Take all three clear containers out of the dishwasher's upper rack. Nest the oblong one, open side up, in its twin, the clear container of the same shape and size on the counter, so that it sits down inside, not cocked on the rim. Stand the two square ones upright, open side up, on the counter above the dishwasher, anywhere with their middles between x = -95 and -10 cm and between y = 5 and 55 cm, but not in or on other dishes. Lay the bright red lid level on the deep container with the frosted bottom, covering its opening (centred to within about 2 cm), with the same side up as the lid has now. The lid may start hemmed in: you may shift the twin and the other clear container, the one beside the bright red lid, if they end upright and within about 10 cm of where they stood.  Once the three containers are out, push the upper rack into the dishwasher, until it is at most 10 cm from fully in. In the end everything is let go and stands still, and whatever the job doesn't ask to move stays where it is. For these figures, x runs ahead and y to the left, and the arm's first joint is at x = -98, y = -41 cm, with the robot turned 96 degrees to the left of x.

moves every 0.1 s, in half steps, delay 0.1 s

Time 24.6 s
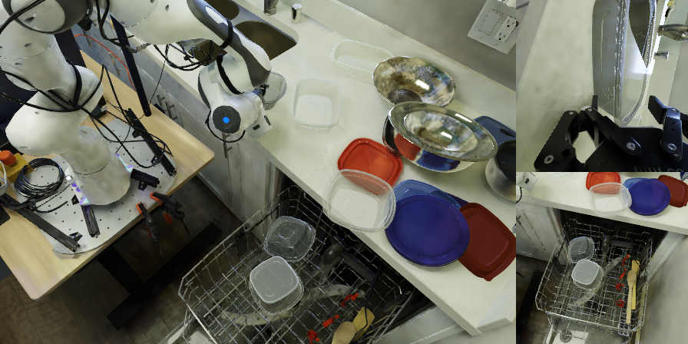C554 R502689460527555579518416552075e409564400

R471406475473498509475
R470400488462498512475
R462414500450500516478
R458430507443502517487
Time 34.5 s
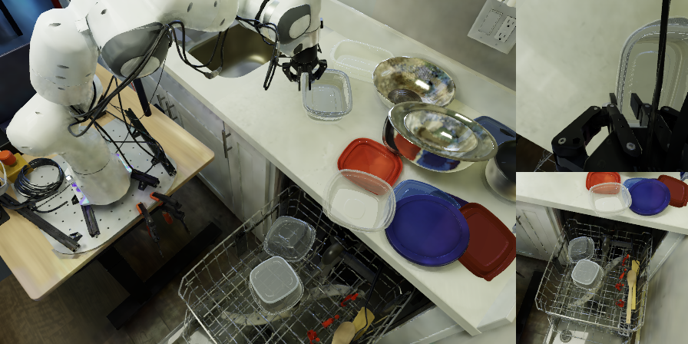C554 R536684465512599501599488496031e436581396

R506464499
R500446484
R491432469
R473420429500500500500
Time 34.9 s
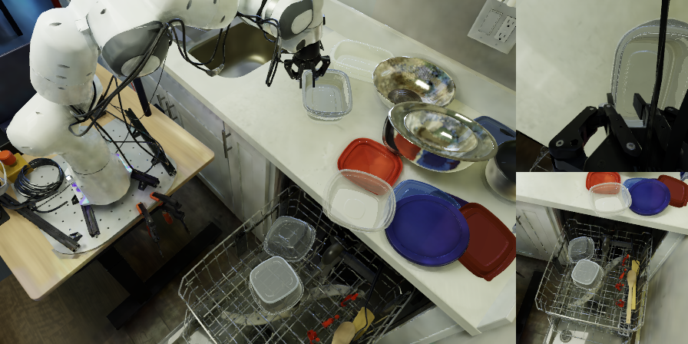C554 R538679464513599499599487498035e434580395

R458412392
R436424344505512510540
R415442309507522519540
R400470291511532528540
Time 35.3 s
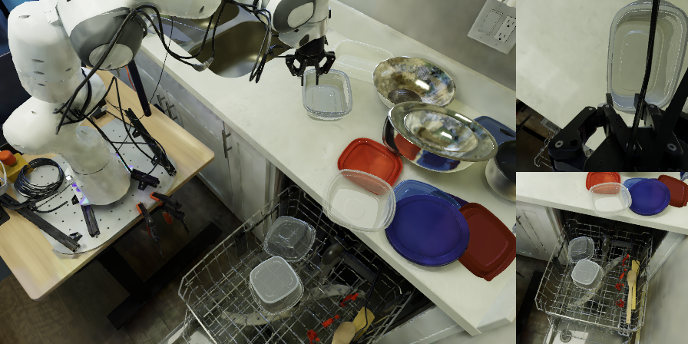C554 R534666447508600504599492493046e425573392

R394490287514540534540
R393502296519546538533
R398506306524550538524
R405510315529554537516
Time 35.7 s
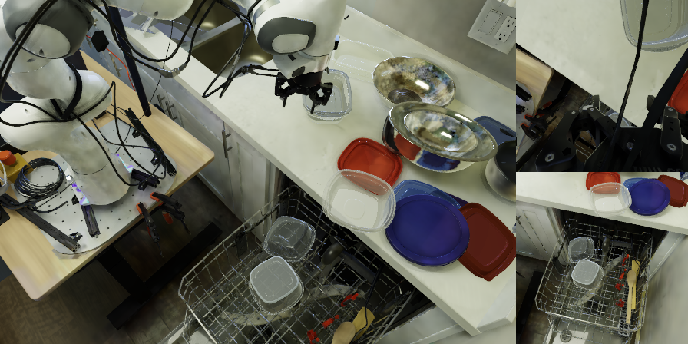C554 R522664414490598514595513471080e413567388

R410514321532558536507
R420526329536562534500
R426536333537564532500
R439554343542566528500
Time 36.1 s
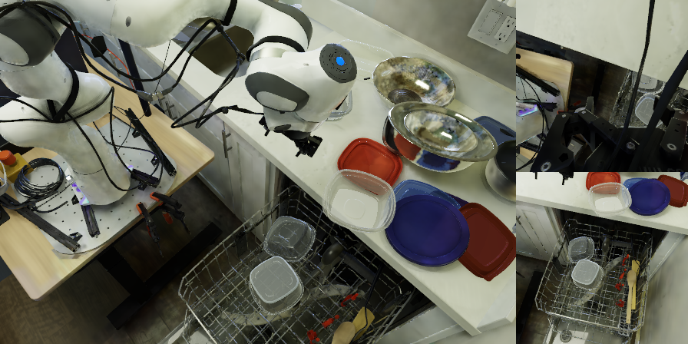C554 R509667384480592534578536448087e410567380

R451570350544568524500
R466590360546570521500
R478604364546572521500
R489622373543574517500
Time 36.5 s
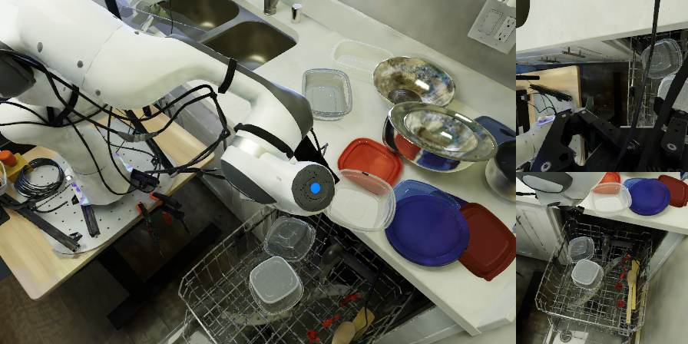C554 R501679359487581558552555435087e411573365

R499634380543576514500
R510648384537578509500
R517658384534578506500
R520668383528576503500
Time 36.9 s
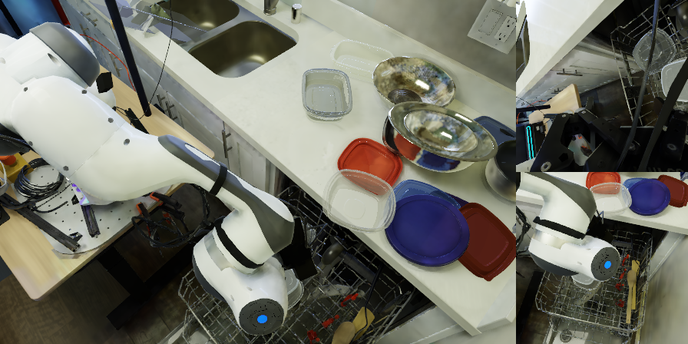C554 R498700340507568573525570433087e412587347

R519672380526572504500
R519678397521566501500
R519682411518562502500
R520678440514550499500
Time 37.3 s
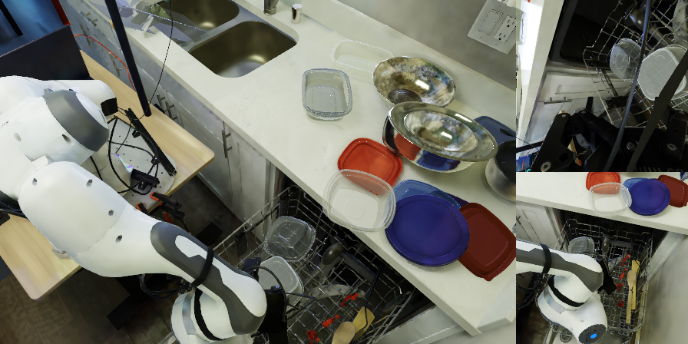C554 R498723326528561574504577436087e412602335

R520670463510540499500
R520652479507526497500
R517636487502518497500
R516614486501512498500
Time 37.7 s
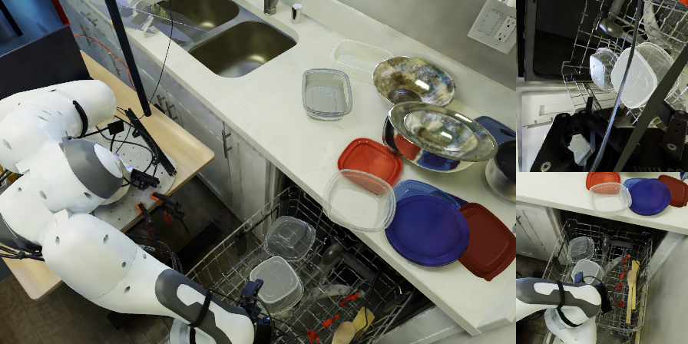C554 R499751321541556571493580441087e414621327

R515602488498508499500
R513580487498506499500
R513564487498506499500
R510542487498506499500
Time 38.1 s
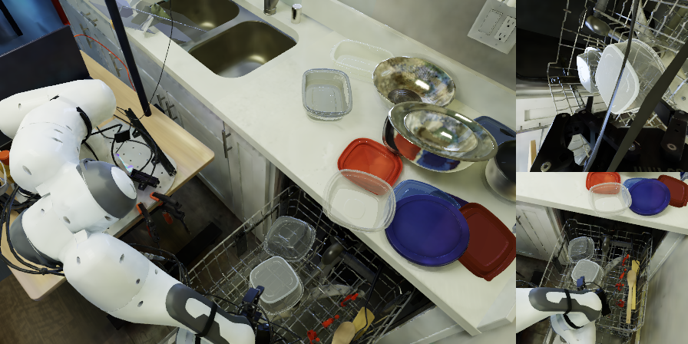C554 R500764321542556571493580441087e416633326

R505524489
R502514489
R501508491
R500506493
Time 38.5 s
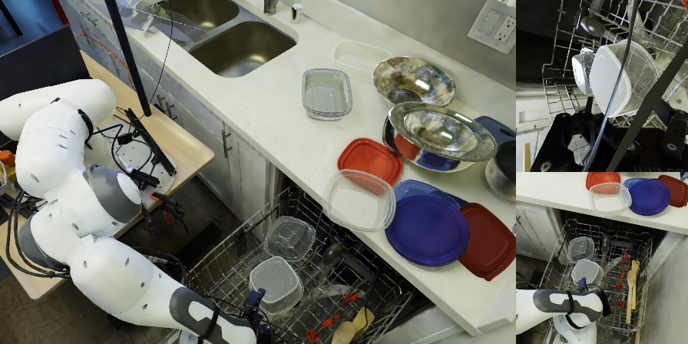C554 R501766320543556571493580441087e416636326

R498506496
R498506499
R498506499
hold
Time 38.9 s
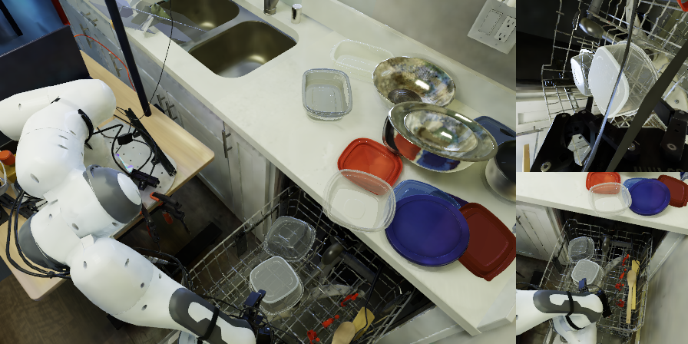C554 R501766319544556570492580440087e416636326

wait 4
R499496502
R499496502
R499496502
R499496502
R505510503
R510522504
R516536505499500502500
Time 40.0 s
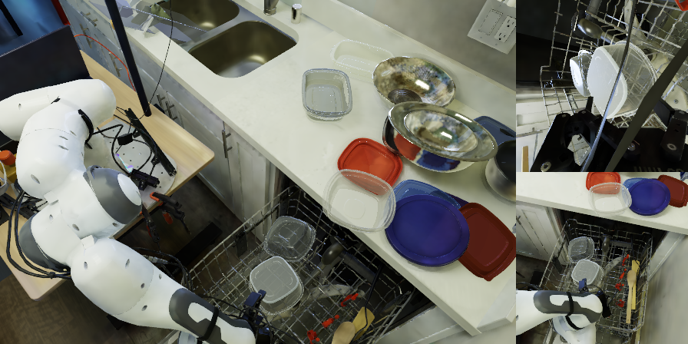C554 R501767320544557570491580441087e417637326

R523548505
R527552502
R529554499
R526550495498500503500
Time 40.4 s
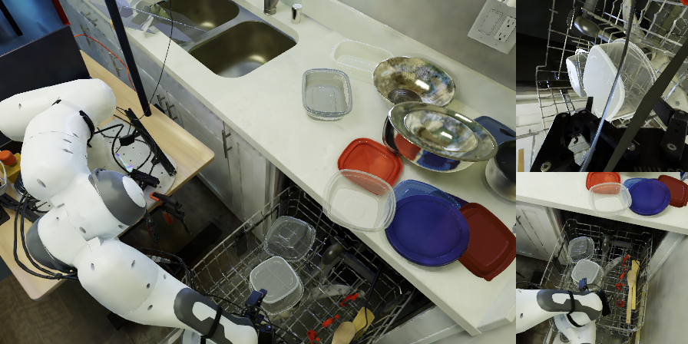C554 R503772322544557570491580440087e418641327

R524546491
R522540490
R521538489
R515530491
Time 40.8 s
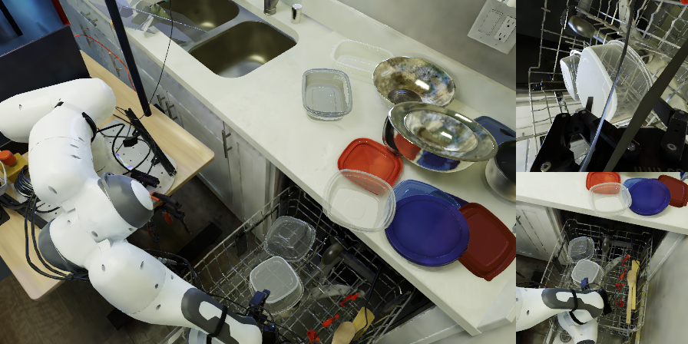C554 R505777322544557569492579439087e420646328

R511522490
R508516491
R505512491
R507510493
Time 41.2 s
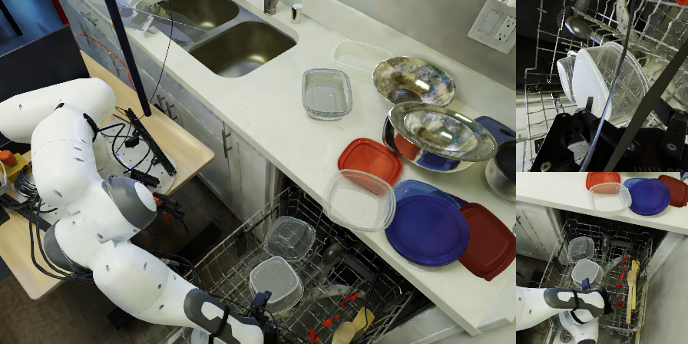C554 R506779321544558569491579439087e420648328

R505510496
R503506499
hold
R496500500
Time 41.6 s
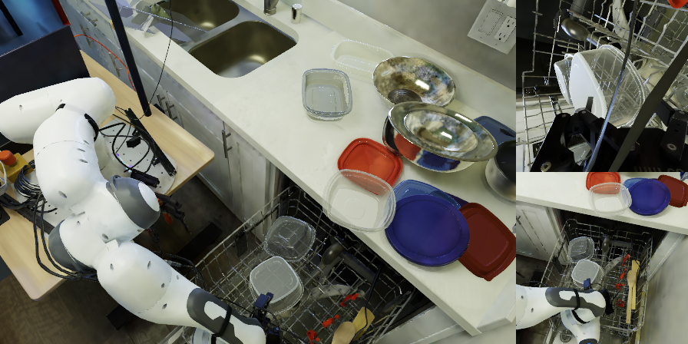C554 R507780321544558569490579439087e421650329

R494498499
R493498500
R494498501
R496498502
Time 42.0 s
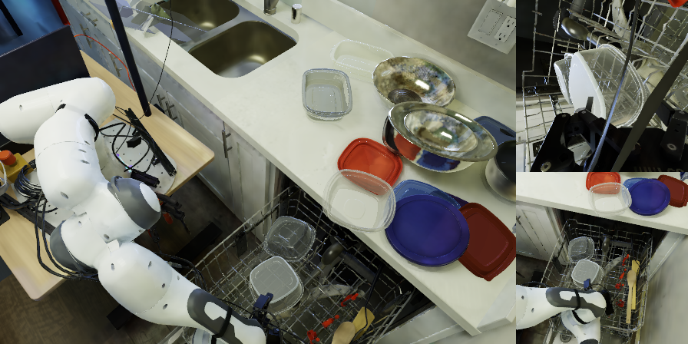C554 R507780320543558569490579440087e421651329

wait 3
R499496502
R502496504
R505494508500498500500
R507494511
R511496513
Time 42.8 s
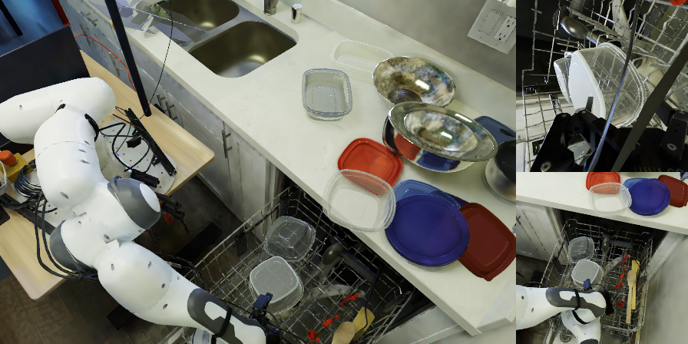C554 R506780321543558569490579440087e421651329

R513496517
R514498523
R513498524
R513498524
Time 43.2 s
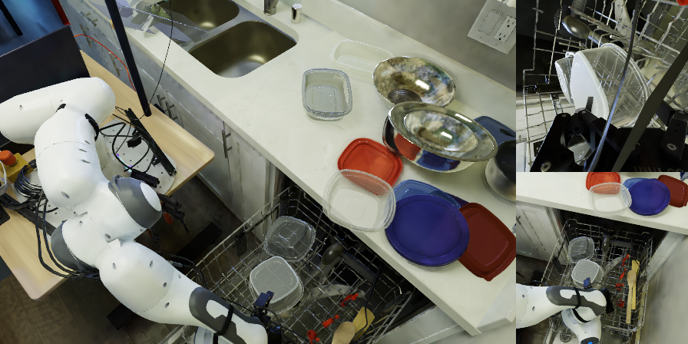C554 R507780322542558570491579440087e422650330

R511494523500500500500
R510488522501500498500
R510480522
R508474526502500497500
